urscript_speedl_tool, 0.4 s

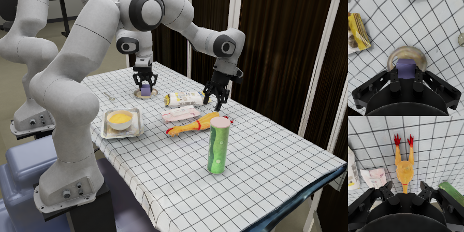R 162 599 1089, -30 92 -25, 45 -10 -89, 85. L -152 667 1409, 0 100 -1, -100 0 9, 41. Camera 700, 0 51 86, 100 0 0

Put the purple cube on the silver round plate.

speedl(in_tool([0.000, 0.000, 0.000, 0.00, 0.00, 0.00]), a=5) # right
rq_move(1) # right
speedl(in_tool([-0.001, 0.001, 0.004, 0.00, 0.00, 0.00]), a=5) # left
rq_move(231) # left
